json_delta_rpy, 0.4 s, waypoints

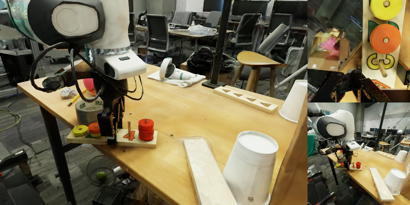R 384 -38 12, 0 0 -100, 78 63 0, 52. Camera 148 -384 305, 65 61 -44, 69 -72 2

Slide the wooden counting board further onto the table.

{"arm": {"position": {"x": 0.1, "y": -0.3, "z": 44.3}, "grip": 0.15}}
